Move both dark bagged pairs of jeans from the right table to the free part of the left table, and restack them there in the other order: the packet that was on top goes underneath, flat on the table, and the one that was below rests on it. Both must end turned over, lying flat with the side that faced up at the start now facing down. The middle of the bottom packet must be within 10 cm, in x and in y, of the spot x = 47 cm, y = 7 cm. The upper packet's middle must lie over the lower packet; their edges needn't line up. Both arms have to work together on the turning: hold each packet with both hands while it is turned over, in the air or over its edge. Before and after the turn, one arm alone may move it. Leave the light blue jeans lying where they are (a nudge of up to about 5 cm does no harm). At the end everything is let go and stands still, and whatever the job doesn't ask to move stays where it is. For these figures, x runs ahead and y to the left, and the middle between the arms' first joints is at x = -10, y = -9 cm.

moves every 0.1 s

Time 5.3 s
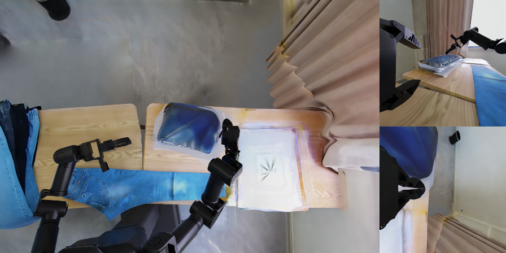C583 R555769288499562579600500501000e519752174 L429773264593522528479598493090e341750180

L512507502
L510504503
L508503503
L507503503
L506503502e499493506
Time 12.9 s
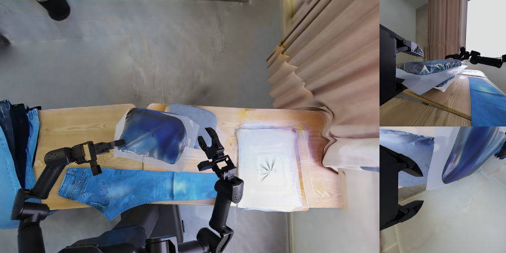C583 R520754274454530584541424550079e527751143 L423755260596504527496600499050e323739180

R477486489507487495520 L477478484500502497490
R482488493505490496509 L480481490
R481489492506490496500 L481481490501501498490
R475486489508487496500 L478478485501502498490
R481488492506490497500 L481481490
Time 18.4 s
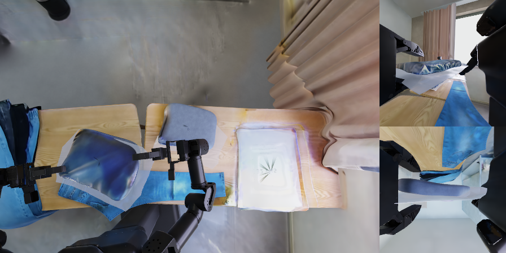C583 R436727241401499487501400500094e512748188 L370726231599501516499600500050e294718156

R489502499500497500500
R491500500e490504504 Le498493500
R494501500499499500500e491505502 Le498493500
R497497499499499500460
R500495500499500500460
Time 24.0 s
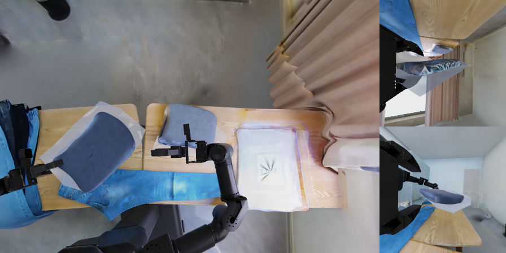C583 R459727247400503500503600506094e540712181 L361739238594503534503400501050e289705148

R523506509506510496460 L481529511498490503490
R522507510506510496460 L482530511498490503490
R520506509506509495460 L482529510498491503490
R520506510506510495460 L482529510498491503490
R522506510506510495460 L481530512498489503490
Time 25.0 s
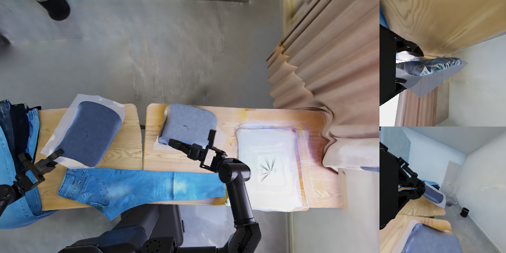C583 R483732259409516539527593524000e548688163 L342766251575513565510401509049e289710144

R529510513505512492500 L491531504498495501490
R520508508503508494500 L495522503
R518508507503507494500 L499519501
R519508509504509493500 L501519499
R520508508504509493500 L501521498
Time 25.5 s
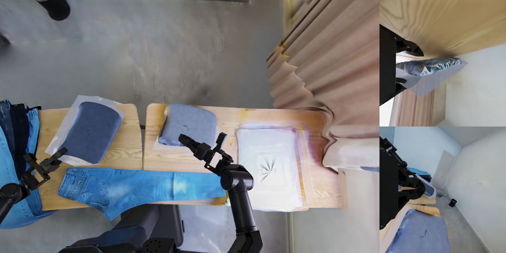C583 R494736265420524555543587525000e548681158 L341776252573514567509401510049e290714147

R510505503502504497500 L500514498
R508505503502503497500 L500509499
R510505505502504496500 L500510498
R509506503502504496500 L500511498
R507504503502503496500 L500511498
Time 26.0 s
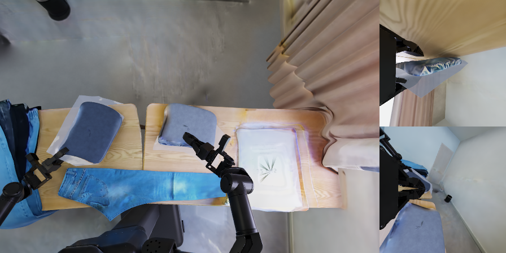C583 R499738267426526561550583525000e548679156 L341778253573512567508401509049e291716148

R506504502501502497500 L500510497
R506503502501502498500 L500511497
R506504502501502497500 L500511497
R506503502501502497500 L500512496499500503490
R504502502501502498500 L500511496499501503490
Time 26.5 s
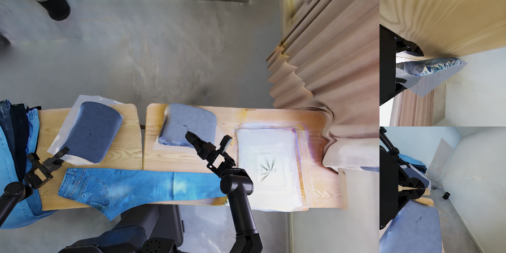C583 R502739268429529565555580524000e548679156 L341780253572512568508401508049e291716149

R502502500 L500510495498501502490
L500509496498501502490
L500509496498501502490
L500509496498501502490
L500509496
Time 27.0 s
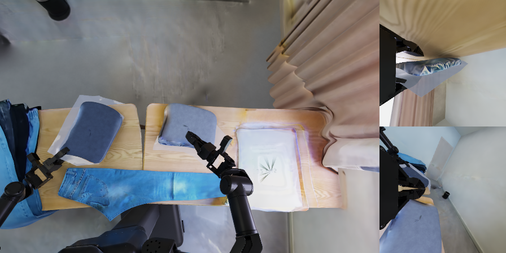C583 R502740268430529565555580524000e548679156 L341780253573513568509401509049e292717149

L500507496
L500505497
L500503498
hold
hold
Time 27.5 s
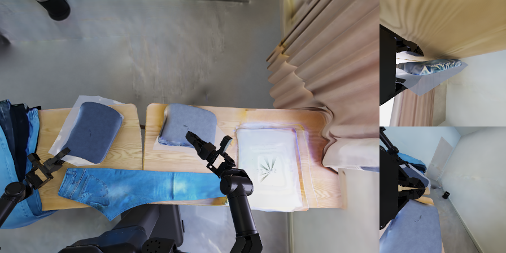C583 R502740268430529565555580524000e548678155 L341782252573514567510401510050e291716149

R512508506503505494500 L502505502494500506517
R524516512505509488500 L505509505489500512517
R515512506503506492500 L505501505494500508513
R515512506502506492500 L507494509496500506523
R524518510503509487500 L508501511491500510519
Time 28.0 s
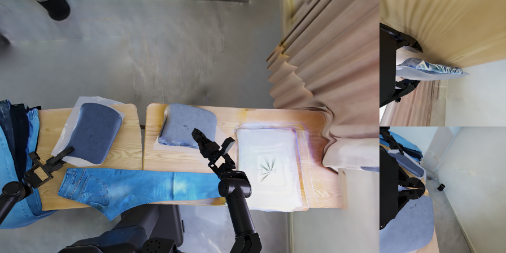C583 R510744272442534574569569522000e548678155 L342787252569535563525406524069e291714148

R517513506502506492500 L507496511495500506514
R516514506500506492500 L507496511495500507516
R524518511501509487500 L507502510491500511512
R516514507501506491500 L506499508495500507509
R516516506500505491500 L496499499495500506505
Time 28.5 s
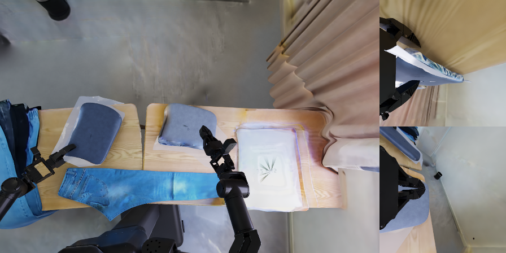C583 R522752277461542582584552513000e548680156 L345790255561556556541417538094e291712151

R524519511499508487500 L488501491492500509500
R518514509499506491500 L490499494495500506500
R518512509500505491500 L490492492497500504500
R526516512499507487500 L484490486496500505500
R519514509498506491500 L486489491498499503500
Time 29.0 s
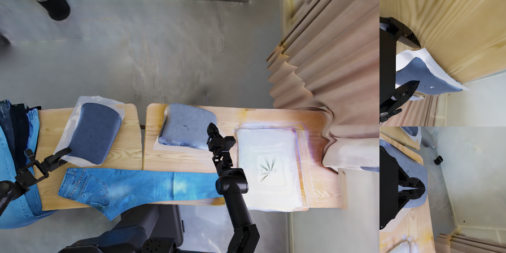C583 R533760282481549585594534502000e548684159 L337790248554569549550427547094e289709147

R518512510498506492500 L495477497500501501500
R523516511497507489500 L500465498500504500500
R521515510497505490500 L499463502501504500500
R522515511496505490500 L509467504502504500500
R527517513495507489500 L519468504501505500500
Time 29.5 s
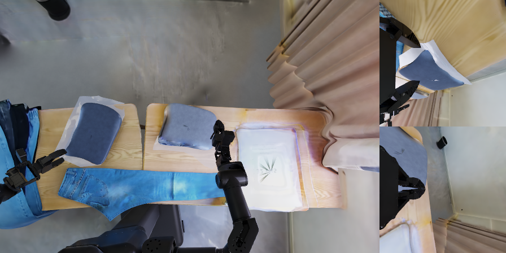C583 R545768287500557582598515490000e548691163 L338778246555571544554429545094e288705145

R522514511496506491500 L521472503501505499500
R518513509497505493500 L526484506502505499500e502505507
R516516508496504494500 L534494506501505500500e503509511
R516519508496504494500 L541497506501505499500
R511509507498503497500 L526497504501503498500
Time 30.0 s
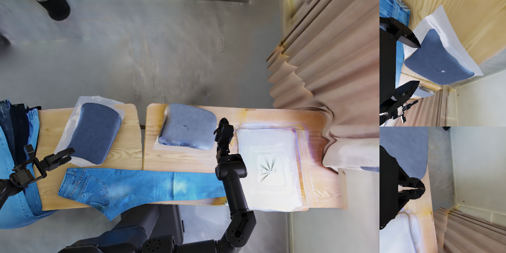C583 R553777291514562577598501482000e547700168 L352773248559570540558429540094e290707149

R504510504 L525497504500503499500
R502513503 L532497506500503499500
R501520500 L541496506501505499500
R501516498 L525497504501503499500
R501508498 L525498504501503499500
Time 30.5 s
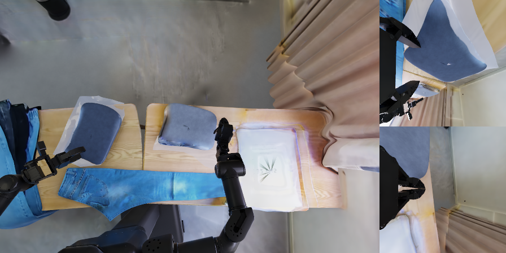C583 R554782292514562578598501481000e547705169 L366773250561570537560429537094e292709156

R501502500 L531499505501504499500
R501502499 L541498504500506499500
R501502499 L525498504e507511512
R501502499 L525498504500503499500e508512512
L531498506501503499500
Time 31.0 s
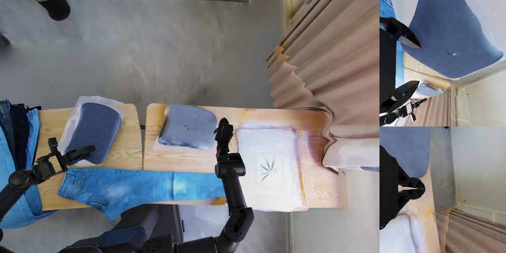C583 R554782291514562577598501481000e547705169 L380774251563570532562429533094e296713164

L539497506501504499500
L525497504
L525498504500503499500
L531498505500504500500
L539497505500505499500e519514521
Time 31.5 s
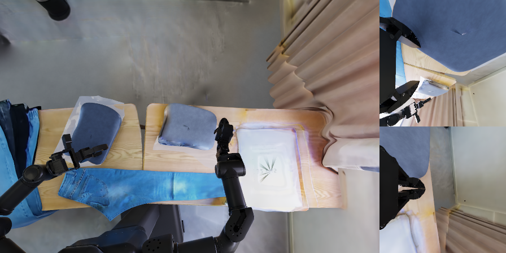C583 R554783291514562577598501481000e547705169 L396774253565571528565429529094e303716173

L524497505e513512512
L525498504501503499500
L531498506501504500500
L539496506500505499500
L523497505
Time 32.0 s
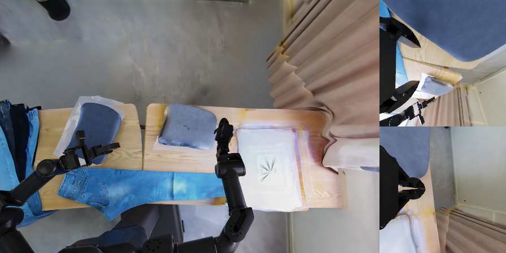C583 R554783291514562577598501481000e547705169 L410774255567570523566429524094e312720181

L523498505501502499500e516510510
L530500506501503499500e522513514
L540500504500505498500
L524499504500503499500
L523502504500503500500
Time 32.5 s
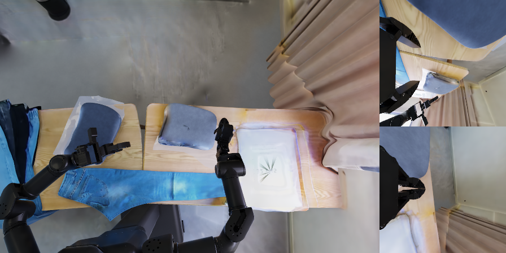C583 R554783291514562577598501481000e547705169 L423775256568570520567429520094e321724187

L527506505500504500500
L531505503500505499500
L516502504e516507506
L513502504501502499500e513507504
L515503503
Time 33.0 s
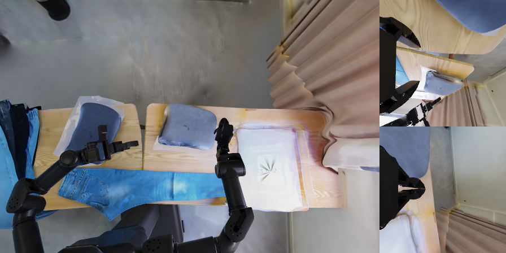C583 R554783291514562577598501481000e547705169 L433778257569570516568429516094e330726192

L516503501500502499500
L512503501
L510502502500502500500
L508501502
L508500502
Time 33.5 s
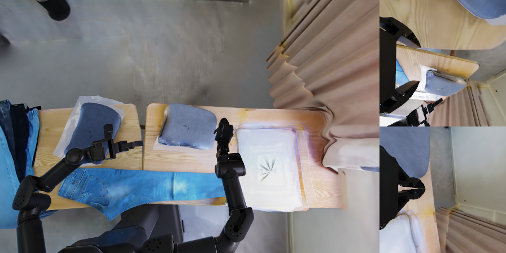C583 R554783291514562577598501481000e547705169 L438781258569571514569429514094e335726194

L508500502500501499500
L508500502
L506499502
L504497502
L503497501
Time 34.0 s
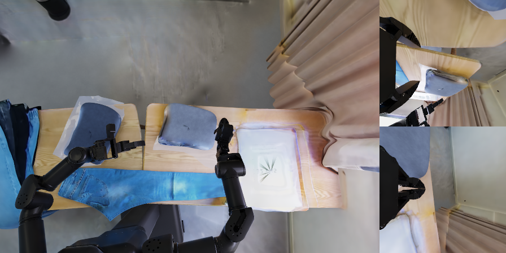C583 R554783291514562577598501481000e547705169 L440782258570571513569429514094e338726195

L502497502
L502497501
L502497501
L502497501
L501497501
L501498501
hold
